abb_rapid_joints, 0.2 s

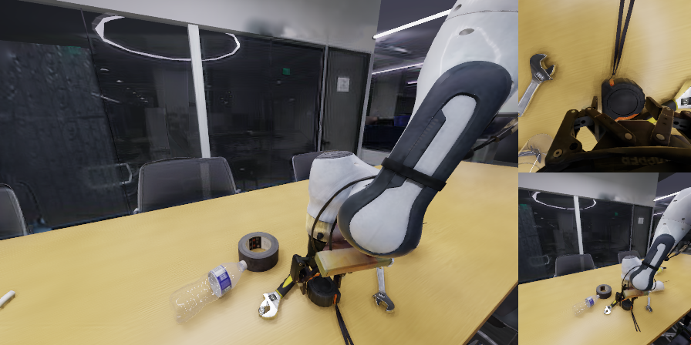R joints -12 20 22 -144 -26 161 46, 442 114 16, -1 0 -100, 22 98 0, 84. Camera 159 391 441, 88 -37 -30, -39 -92 -2
MoveAbsJ [-12.0,19.6,21.7,-143.9,-26.0,160.9,45.5], vmax, fine, tool0;
g_MoveTo 84.4;

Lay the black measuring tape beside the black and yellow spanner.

MoveAbsJ [-10.9,20.1,20.5,-143.8,-27.2,162.3,47.1], vmax, fine, tool0;
